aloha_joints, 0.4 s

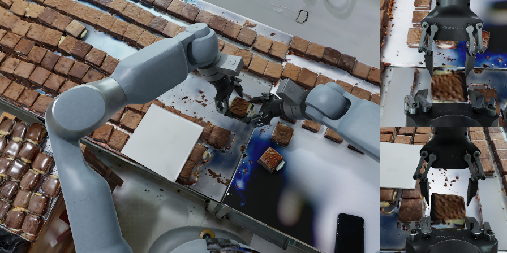R joints -119 -46 74 100 85 -22 -25, 511 -71 84, 20 55 -81, 94 -34 0, 64. L joints 133 71 -91 -70 -56 13 65, 523 -41 84, -16 -43 -89, -94 34 0, 78. Camera 110 66 1070, 32 3 -95, 9 -100 0
[2.323, 1.235, -1.591, -1.215, -0.977, 0.229, 1.133, 0.76, -2.078, -0.803, 1.286, 1.751, 1.483, -0.384, -0.440, 0.62]

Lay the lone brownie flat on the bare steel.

[2.270, 1.178, -1.591, -1.248, -0.982, 0.235, 1.183, 0.79, -1.948, -0.565, 1.162, 1.826, 1.298, -0.356, -0.587, 0.61]
